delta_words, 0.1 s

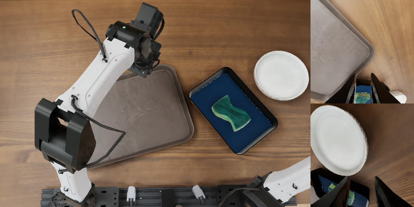R 497 773 283, -25 94 25, 63 35 -69, 35. L -32 730 362, 13 96 24, 45 -27 85, 22. Camera 890, -1 95 30, 100 1 0

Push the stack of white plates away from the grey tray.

done
